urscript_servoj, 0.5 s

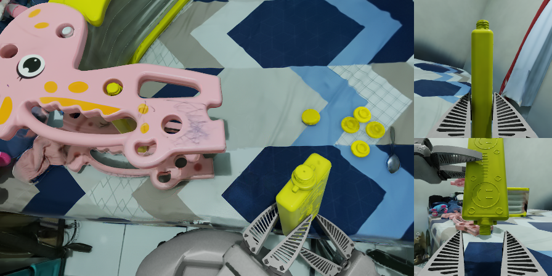R joints -71 -36 -8 -61 48 48 69, 372 -212 119, 62 79 1, 79 -62 0, 80. L joints 90 0 26 -127 -4 7 -17, 410 -133 287, 79 -62 0, -58 -73 36, 43. Camera 396 16 791, 29 5 -96, 7 -100 -3
servoj([-1.2423, -0.6225, -0.1343, -1.0677, 0.8354, 0.8449, 1.2010]) # right
rq_move(84) # right
servoj([1.5741, -0.0086, 0.4552, -2.2252, -0.0620, 0.1165, -0.2923]) # left
rq_move(163) # left

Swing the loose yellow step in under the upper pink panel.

servoj([-1.2257, -0.6842, -0.1885, -1.0650, 0.7436, 1.0622, 1.0685]) # right
rq_move(81) # right
servoj([1.6223, 0.0474, 0.4346, -2.1779, 0.0290, -0.0886, -0.2606]) # left
rq_move(255) # left
